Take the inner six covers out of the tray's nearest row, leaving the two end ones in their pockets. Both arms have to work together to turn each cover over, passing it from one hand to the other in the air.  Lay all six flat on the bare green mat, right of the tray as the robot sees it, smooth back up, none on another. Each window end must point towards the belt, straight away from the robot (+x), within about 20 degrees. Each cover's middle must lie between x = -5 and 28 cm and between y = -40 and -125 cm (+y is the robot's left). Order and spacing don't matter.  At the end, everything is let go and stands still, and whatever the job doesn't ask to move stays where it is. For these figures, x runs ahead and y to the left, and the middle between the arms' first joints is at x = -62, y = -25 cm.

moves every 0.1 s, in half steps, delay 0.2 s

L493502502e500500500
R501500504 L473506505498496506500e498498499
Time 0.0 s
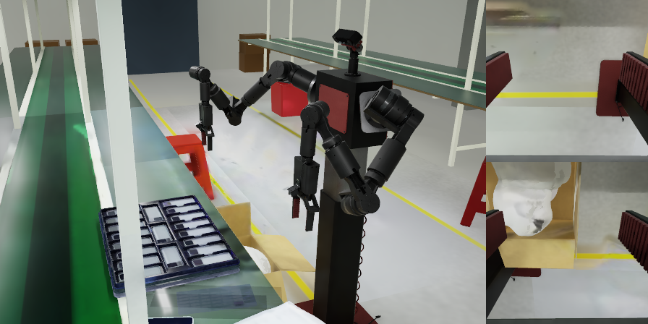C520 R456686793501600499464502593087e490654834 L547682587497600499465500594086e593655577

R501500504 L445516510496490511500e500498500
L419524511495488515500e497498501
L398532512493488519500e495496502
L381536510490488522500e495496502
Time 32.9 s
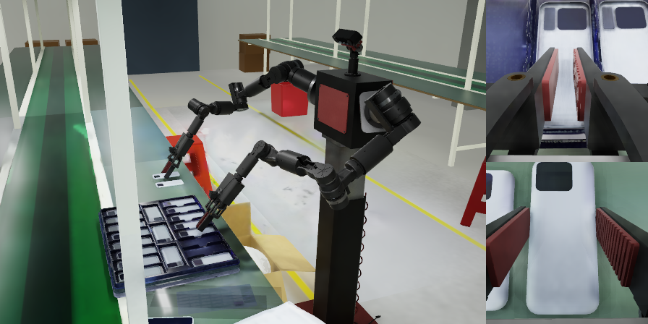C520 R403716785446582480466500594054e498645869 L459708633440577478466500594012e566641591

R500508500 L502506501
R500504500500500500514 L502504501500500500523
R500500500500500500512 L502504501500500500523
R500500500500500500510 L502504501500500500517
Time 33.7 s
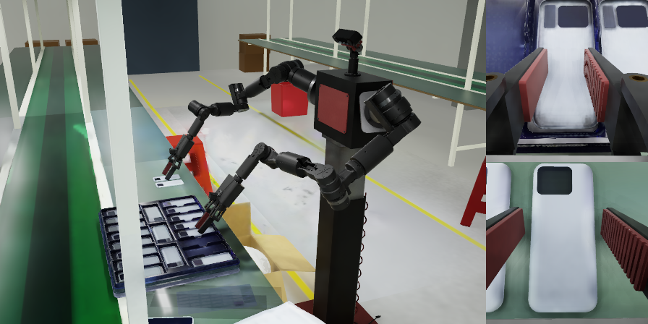C520 R403718785446582480466500594063e499646869 L459709633439576478466500594031e566641592

R500494500 L502496501
R500488500 L503488499
R500480500500500500506 L499480497
R500474500500500500506 L493474495
R500472500499500502506 L493470495
R500470500 L496466499
R499472502 L498468499
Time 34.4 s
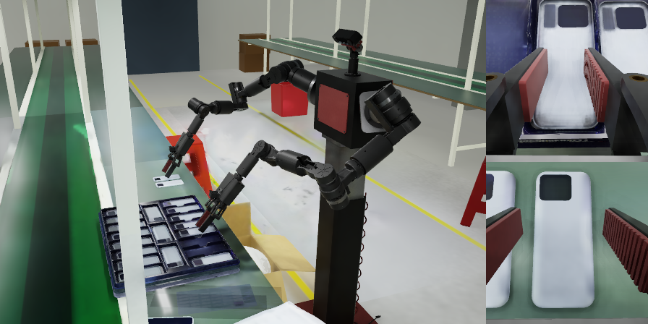C520 R403714785446582480466501594067e498645869 L459706633440577478466500594031e566640591

R497472501 L498468499
R498484499 L496480499
R500494500 L496490499
hold
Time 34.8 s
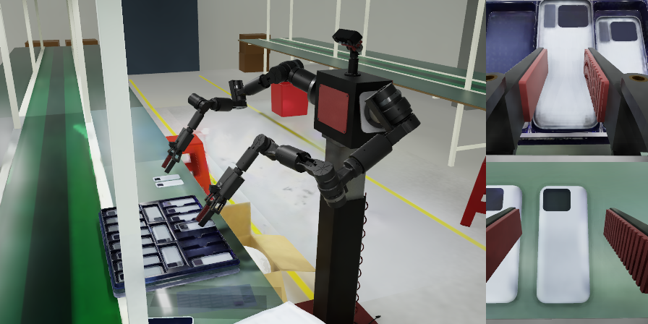C520 R403709785446582480466500594068e496643870 L459701633440577478466500594031e565638591

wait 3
L480480514507496505500e492496510
L434430553523488513500e470488536
L383366604544478525500e444472571
L356312650563474531500e427456601
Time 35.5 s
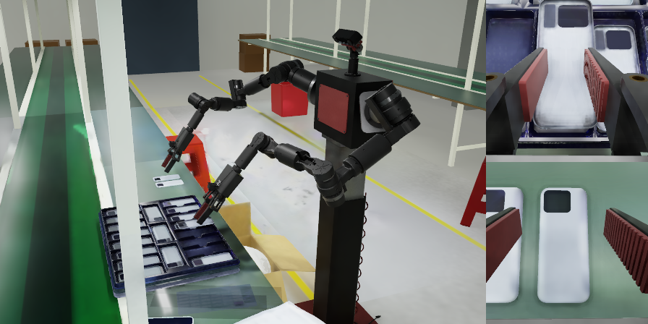C520 R403708785446582480466501594068e496642870 L456697634439576480463496593031e562637593

L365288679573476529500e426442622
L392288691573478520500e433432631
L425314688568484512500e450428626
L456356661556490505500e467438603
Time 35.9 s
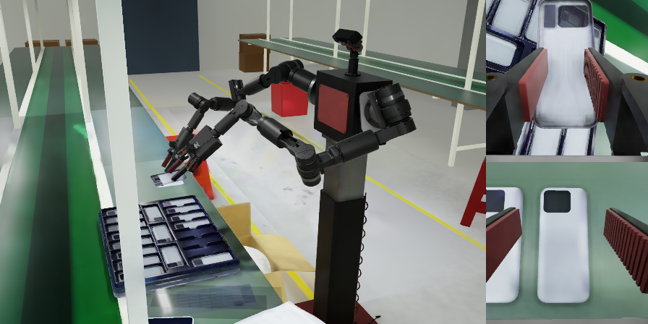C520 R403708785446582480466501594068e496642870 L429660664427568499452449571031e550629612

L481414604533496502500e483462564
L496466545513500500500e495486526
L500492511
hold
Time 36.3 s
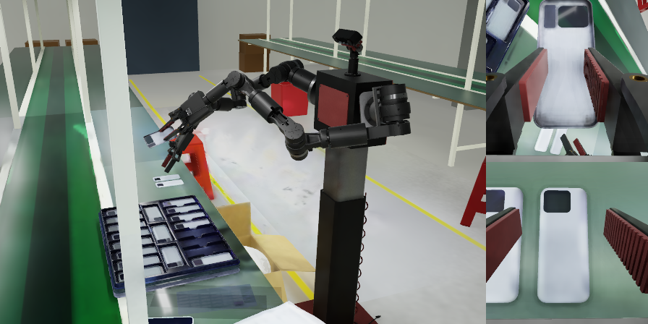C520 R403708785446582480466501594068e496642870 L421635690424562516451427548031e544618630

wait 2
R500500494497502497500e499502496
R500502477486504491500e500514483
R499500451475508482500e502530467
R503498422461514473500e503546446
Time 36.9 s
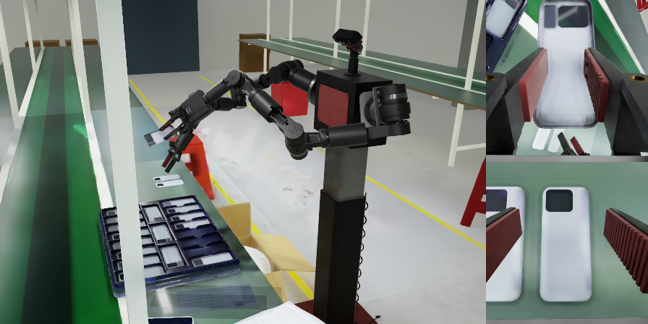C520 R404708784447582479467503594068e496643869 L421635691424562517451427547031e543618630

R507486388447514466500e503554427
R513472358434512459500e505558410
R518448332423512455500e507558392
R525418313415508452500e509554376
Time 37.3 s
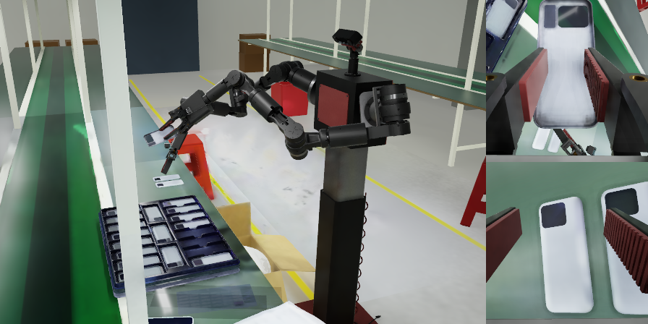C520 R405707766462582457478538590068e497652857 L421635691424562517451427547031e543618630

R529388308407506451500e511544364
R527360314401504451500e518534357
R525344330400502453500e519520354
R521336354404502454500e523506355
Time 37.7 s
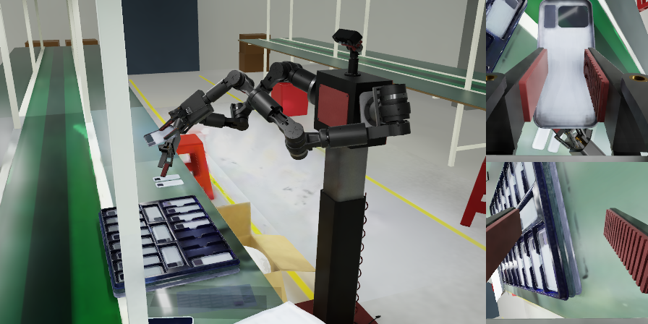C520 R410688729482550415504586550068e499661833 L421635691424562517451427547031e543618630

R516344385409502456500e526496365
R513360411417502459500e530488377
R509386433428504463500e530484394
R507414451443504471500e528482412
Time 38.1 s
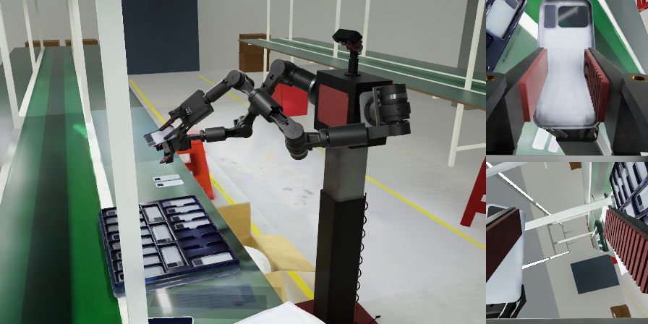C520 R413657703488491401534593487068e504663806 L421635691424562517451427547031e543618630

R508444467457502478500e521482437
R504468482475500487500e511488464
R501488492492500493500e505496485
hold
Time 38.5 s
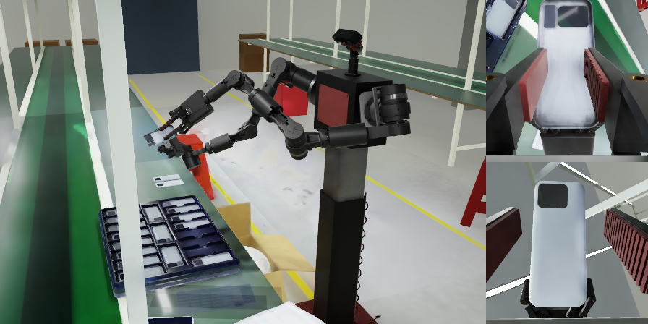C520 R415642694481459411549574455068e509660790 L421635691424562517451427547031e543618630

hold
hold
hold
hold
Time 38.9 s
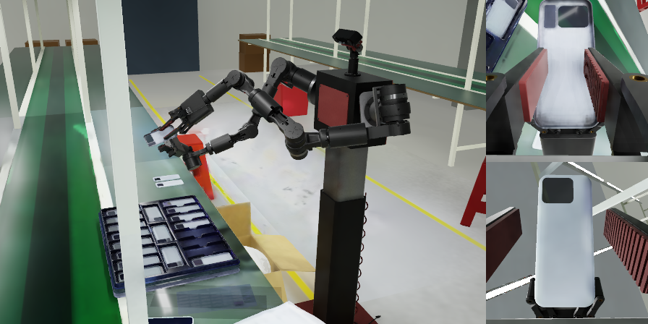C520 R415640693480457412550573453068e509660788 L421635691424562517451427547031e543618630

hold
R503494491
R506488483501502498500
R508486479
R509486480
R507488486
R505490491
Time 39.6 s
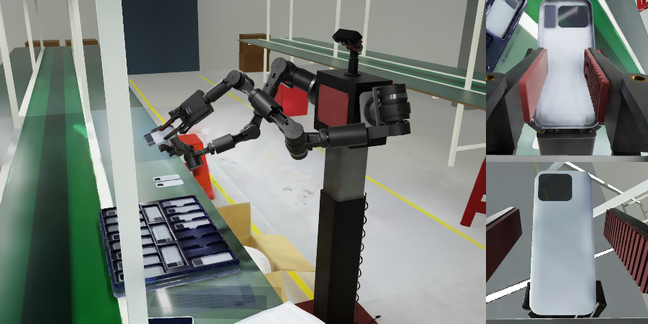C520 R416638691479458412551572453068e512660786 L421635691424562517451427547031e543618630

R501494496502500501480
R501498498502500501480
R500500500500500500484
R500500500500500500495
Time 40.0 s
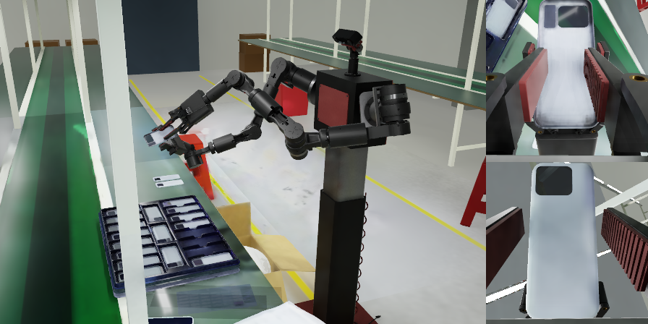C520 R417637689479458412551573453059e513660785 L421635691424562517451427547031e543618630

R500500500500500500495
R500500500500500500495
R500500500500500500505
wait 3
L500502500500500500491
L500500500500500500491
L500500500500500500493
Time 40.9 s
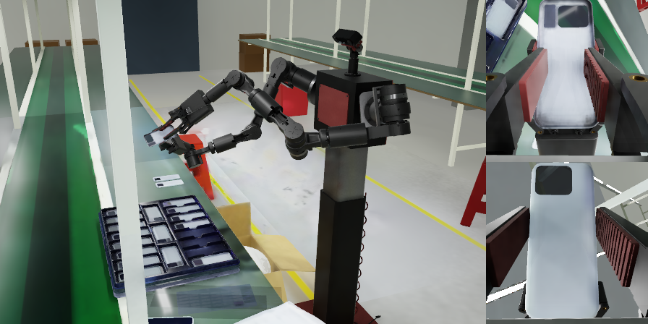C520 R417636689479458412551573453054e513660785 L421635691424562517451427547031e543618630

hold
hold
hold
hold
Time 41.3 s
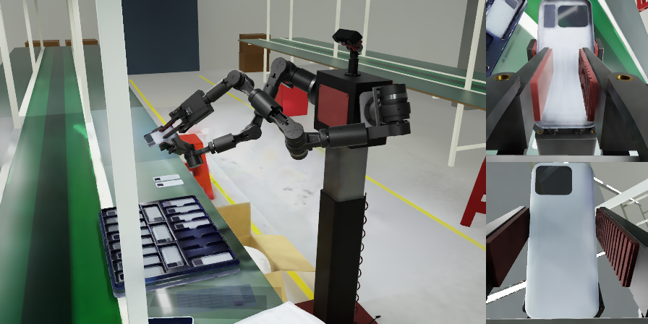C520 R417637689479458412551573454054e513660785 L421635691424562517451427547022e543618630

L507494498
L514488497
L516486497
L517484495
L518484496
L518484496
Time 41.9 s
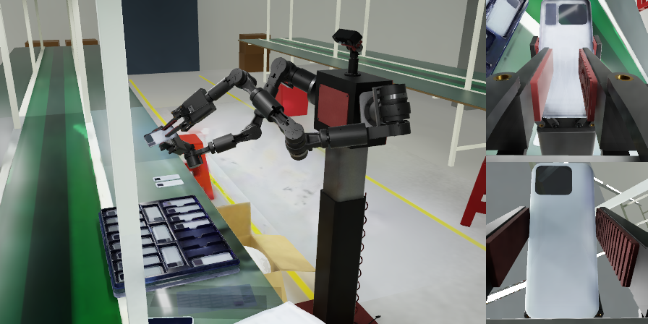C520 R417637689479458412551573454054e513660785 L424633691424563517450427547022e544618629

L510492497
L503496499
hold
hold
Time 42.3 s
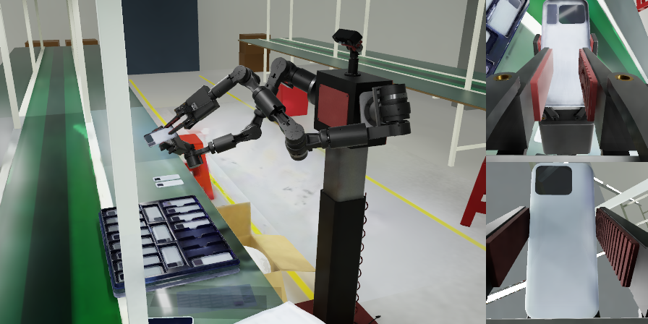C520 R417637689479458412551573454054e513660786 L427631690424562517451427547022e544618628

R495510507506500502500e497504509
R483540528520504509500e487512536
R465578560542506519500e478524573
R451618595562508529500e466528611
R442650630578510537500e464526645
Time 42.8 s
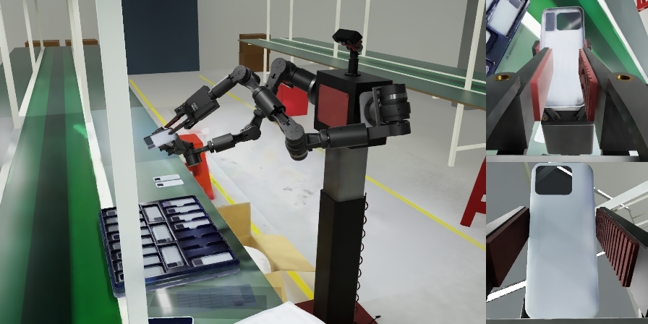C520 R415642692480466408547579461054e511662792 L427631690424563517450427547022e544618628

R440674665594512540500e468518671
R443682698605510545500e471500690
R448674724611504547500e475476697
R457656740613498547500e481450693
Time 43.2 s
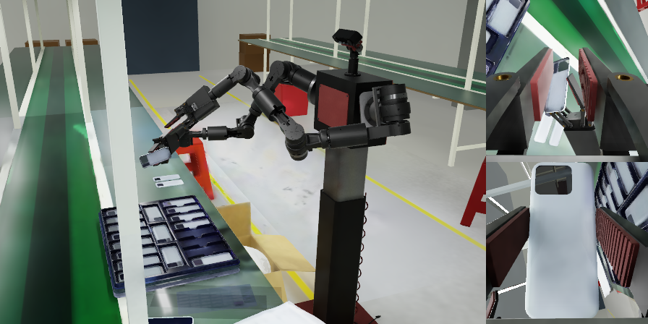C520 R403673720475517405522597512054e505666820 L427631690424563517450427547022e544618628

R469626744610492549500e487430682
R482594730604486546500e492414663
R495566702596482541500e493406636
R503542667583478536500e493406606
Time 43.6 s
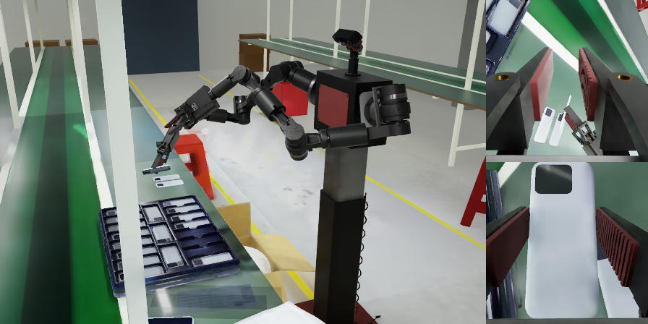C520 R395702768461570440492562578054e501656857 L427631690424563517450427547022e544618628

R509524627566476528500e493414578
R511514587548480520500e494432553
R508508550528488510500e496458528
R504504518511494504500e498484510
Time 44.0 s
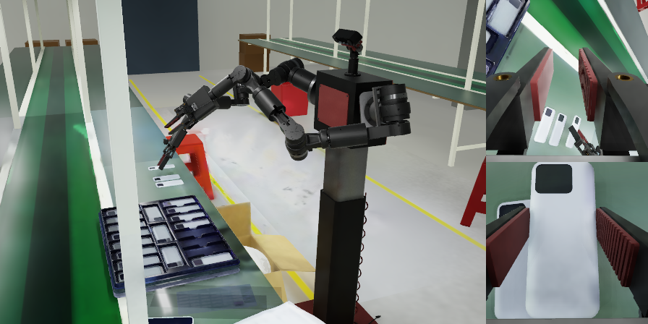C520 R396710798448582475470510595054e500640877 L427631690424563517450427547022e544618628

hold
hold
hold
hold
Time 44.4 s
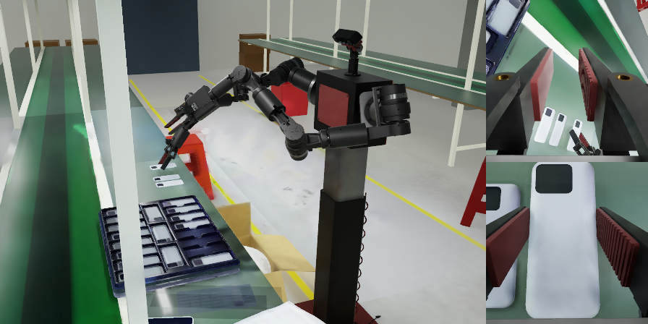C520 R396711803446582480466501594054e499635881 L427631690424563517450427547022e544619627

L503532480487502500500e504512489
L517610430461508496500e516540463
L546704374430516487500e532570435
L582770338411524476500e549586418
L560672399445516482500e534554448
L577666400450518480500e538550448
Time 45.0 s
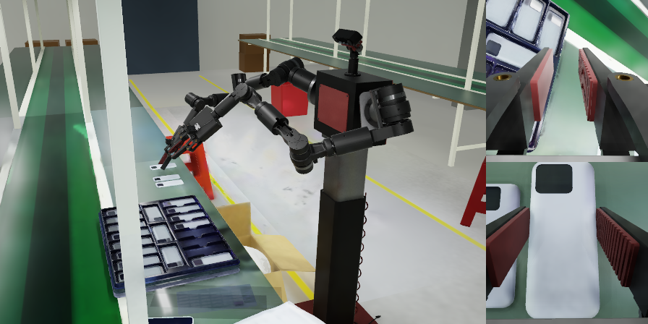C520 R396711803446582480466501594054e499635881 L433659673428570500453452574022e548627620

L602686390439528476500e547554441
L597666403449520475500e543546452
L543570458481508489500e519520482
L508514490
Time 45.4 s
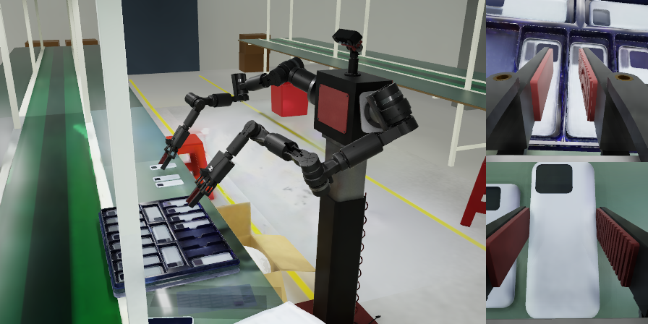C520 R396711803446582480466501594054e499635881 L451696651439576480462494592022e556638609

hold
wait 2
R500506500 L500508500500500500491
R500510500 L501516498500500500491
R500514500 L502520501500502500493
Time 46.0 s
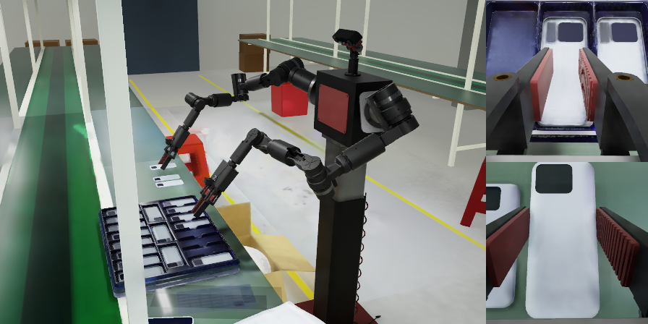C520 R396711803446582480466501594054e499635881 L454701648440577477464499593021e558640606

R500514500 L501522498
R500514500 L501522498
R500514500 L501522498
R500516500 L501520498
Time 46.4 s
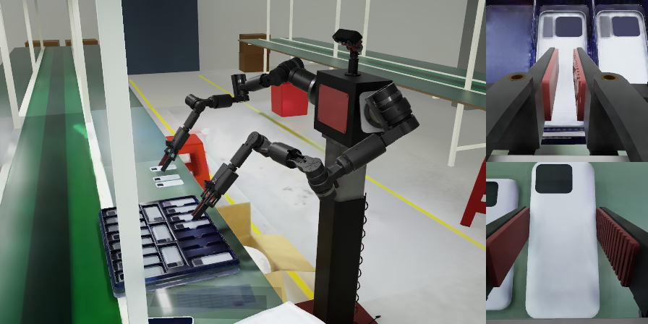C520 R396713802446582480466500594054e500636880 L454704648440577478465499594012e559641606

R500516500 L502518501
R500514500 L502516501
R500512500 L500514500
R500508500 L500508500
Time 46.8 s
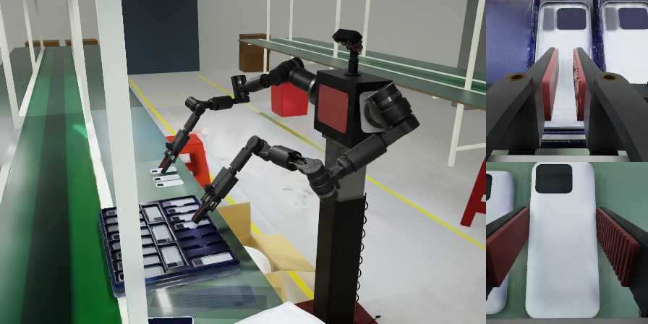C520 R396716802446582480466500594054e500638880 L454708648440577478465500594012e560642606

R500506500 L500506500
R500504500500500500514 L502504501500498500523
R500502500500500500512 L502504501500498500523
R500500500500500500510 L502504501500500500518
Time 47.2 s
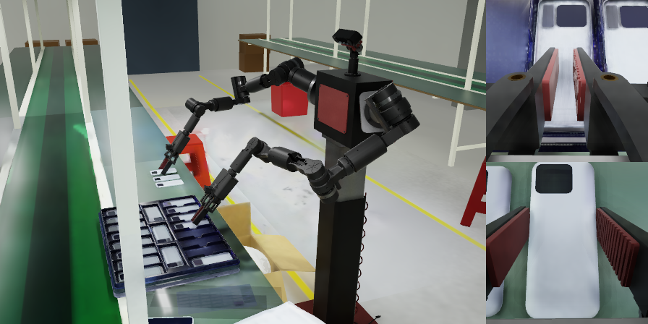C520 R396718802446582480466500594054e501638879 L453709648439576478465499594015e560643607

L502502501501500498506
hold
hold
hold
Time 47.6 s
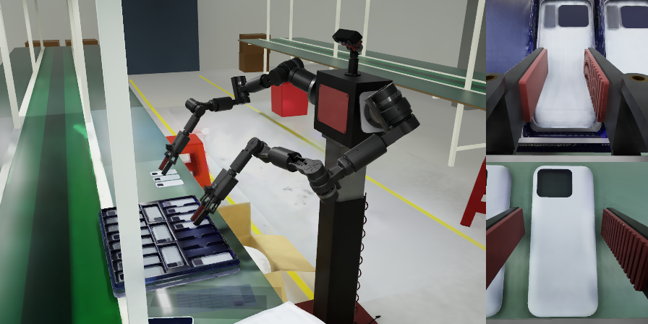C520 R396718802446582480466500594064e501638879 L453709648439576477465500594031e560643607

R501494498 L500496500
R500488500 L501490498
R500480500500500500507 L499480497
R500474500500500500507 L495474496
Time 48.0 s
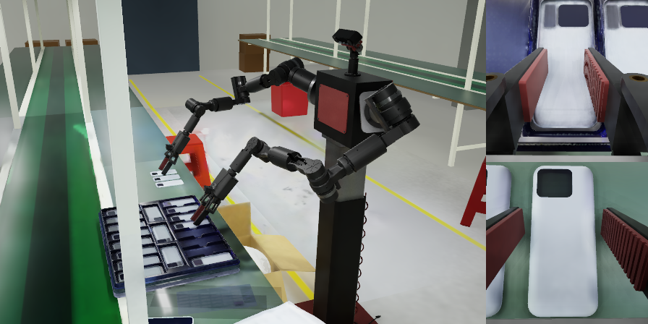C520 R396718802446582480466500594064e501638879 L454709648440577478465500594031e560643607

R500472500500500500506 L493468495
R499470502 L496466499
R499470502 L497468501
R499472502 L497470501
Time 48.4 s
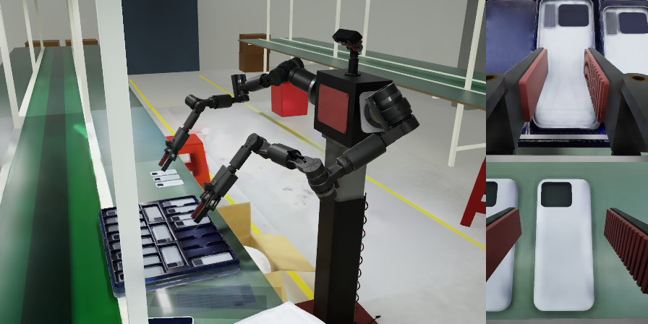C520 R396713802446582480466501594068e500636880 L454705647441577478464500593031e559641606

R500484500 L498480499
R500494500 L496490499
L498496499
hold
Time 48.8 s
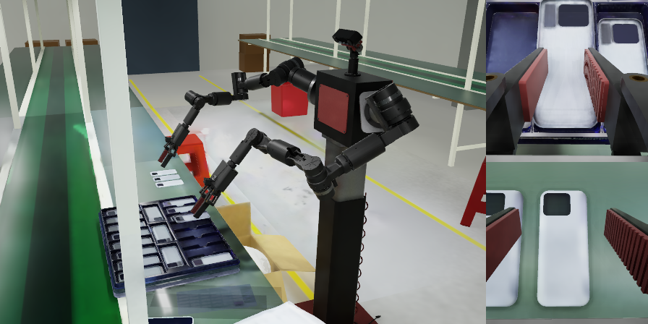C520 R396708802446582480466501594068e499634881 L454701648440577478464500593031e558639606

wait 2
L475470516508496507500e492492510
L423398566536482519500e470470536
L372308624566470530500e447442570
L359246666586468533500e439420593
L420338609555484520500e464448559
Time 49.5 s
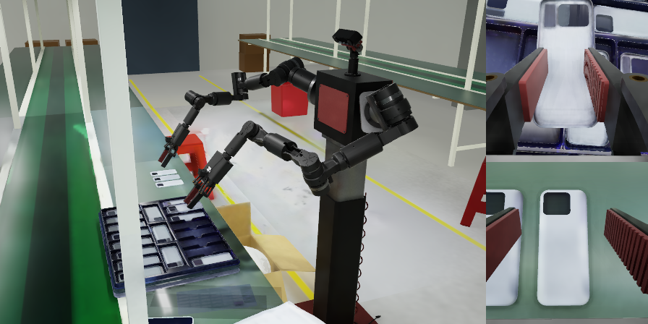C520 R396708802446582480466500594068e499634881 L443687655436575485456480588031e554636610

L441346609553488513500e470446559
L444328624567484509500e470436570
L460346611552492510500e479444558
L488436551520498503500e492476527
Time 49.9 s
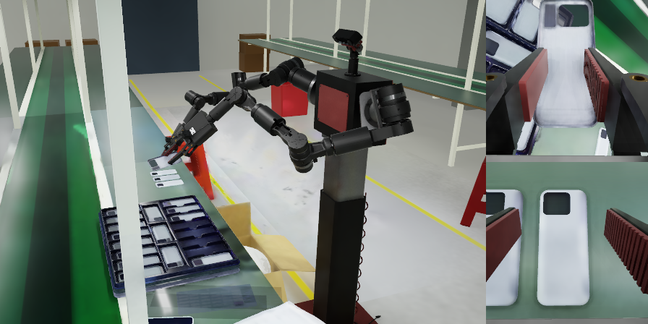C520 R396708802446582480466500594068e499634881 L425649681426567508449437559031e546624624

L498488512
hold
hold
hold
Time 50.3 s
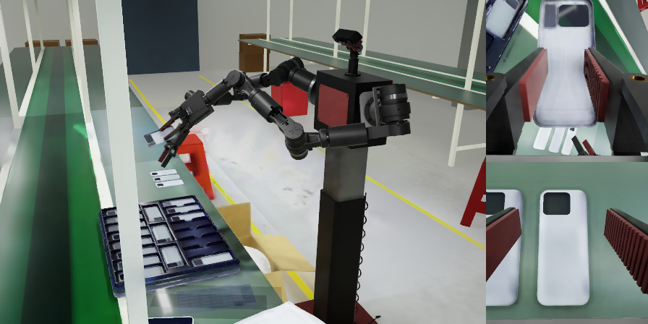C520 R396708802446582480466500594068e499634881 L421635691424563516450427547031e543618630

R498500495494502498500e499508496
R492498476482510491500e502526482
R487494448466518483500e501550462
R486484410445522476500e504572437
R489474373429522468500e504588412
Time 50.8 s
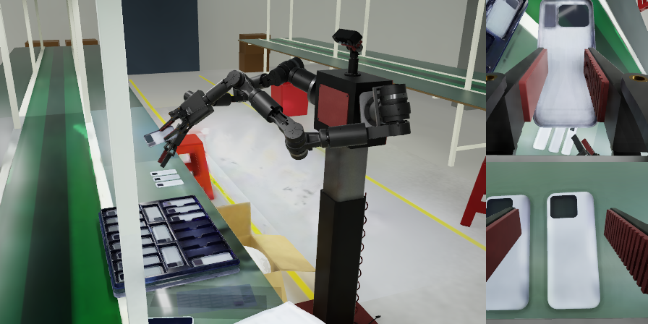C520 R395708799449582475470510595068e499638878 L421635691424563516450427547031e543618630

R497458333414520460500e502592384
R509432295399516455500e501588356
R522402270392510452500e503576333
R534370261386504450500e508558315
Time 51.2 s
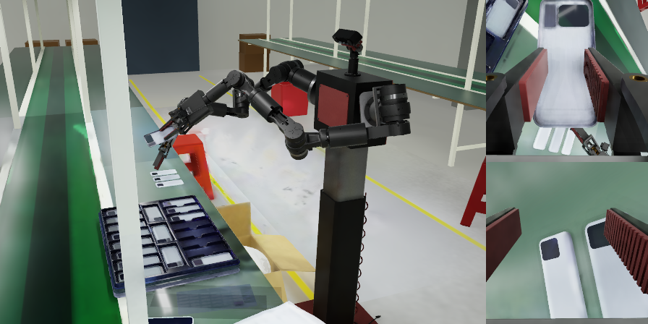C520 R394701771462571440492562578068e500654859 L421635691424563516450427547031e543618630

R545342265386498452500e512536304
R555330286389494453500e519512307
R559330315398490459500e523492319
R557344348411490463500e526478341
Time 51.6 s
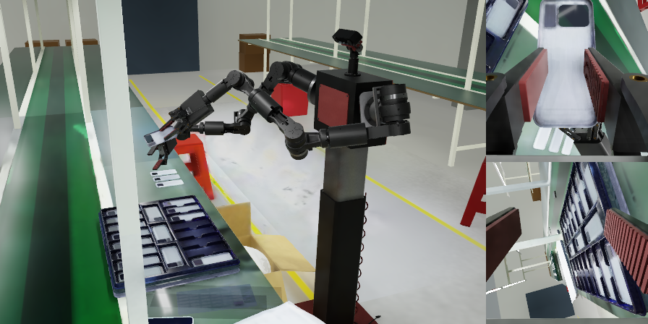C520 R401674725477516404523597511068e502664823 L421635691424563516450427547031e543618631

R552370381427492467500e529472368
R543404416446494474500e527474403
R529444451469494485500e516482444
R512476479487498495500e504490478
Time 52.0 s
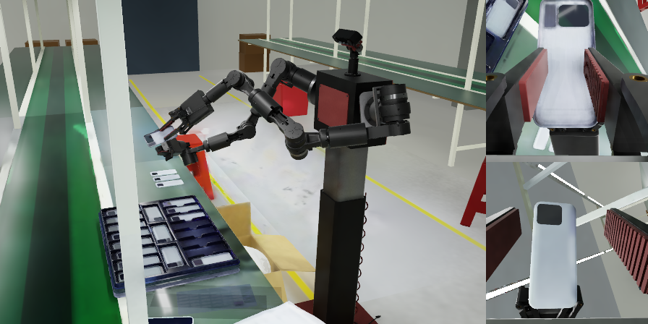C520 R412646697480465409546579459068e507661794 L421635691424563516450427547031e543618631

R501494496
R501500498
hold
hold
